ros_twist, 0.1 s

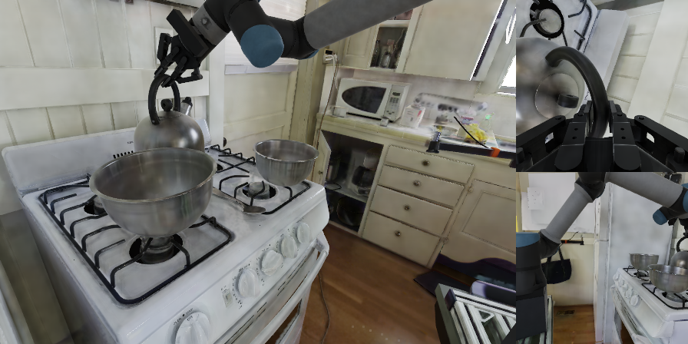R 872 -166 279, 73 9 -68, 67 13 73, 18. Camera 406 381 340, 31 -86 -41, -93 -37 6

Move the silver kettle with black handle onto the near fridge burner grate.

twist: {linear: {x: 0.021, y: 0.057, z: 0.000}, angular: {x: 0.00, y: 0.00, z: 0.00}}
gripper: {position: 0.000}
